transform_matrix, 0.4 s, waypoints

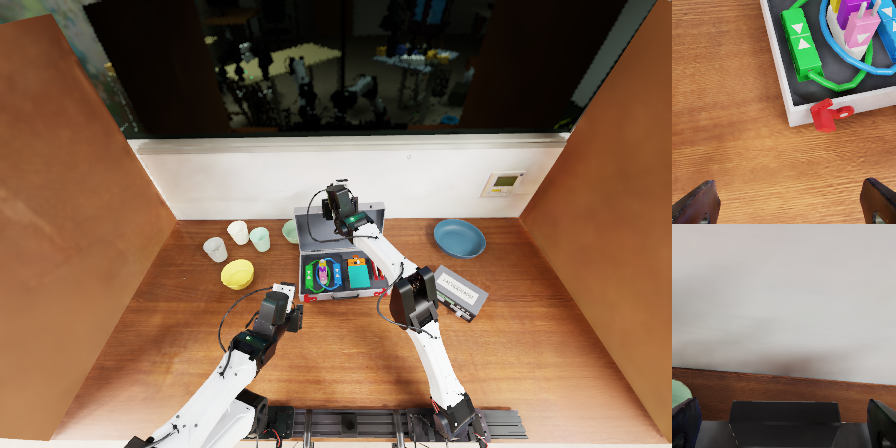R 610 29 248, 90 8 -44, 9 -100 0, 75. L 276 182 122, 73 -9 -68, -13 -99 -1, 65. Camera -75 20 878, 68 2 -74, 1 -100 -2
right matrix: 0.436 0.091 0.895 0.610 0.040 -0.996 0.081 0.029 0.899 0.000 -0.438 0.248; gripper: 0.075
left matrix: 0.670 -0.127 0.732 0.276 -0.091 -0.992 -0.089 0.182 0.737 -0.006 -0.676 0.122; gripper: 0.065

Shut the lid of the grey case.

right matrix: 0.436 0.081 0.896 0.610 0.036 -0.997 0.073 0.029 0.899 0.001 -0.438 0.248; gripper: 0.039
left matrix: 0.671 -0.127 0.731 0.276 -0.091 -0.992 -0.089 0.182 0.736 -0.007 -0.677 0.122
